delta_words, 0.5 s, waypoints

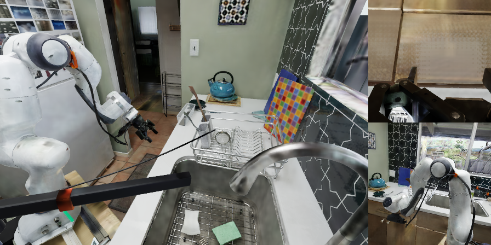R -176 588 849, 68 71 -17, 24 0 97, 88. Camera 796, 0 49 87, 100 0 0

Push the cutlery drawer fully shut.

R left 7 up 3 near 3 tipaway 0 close 1
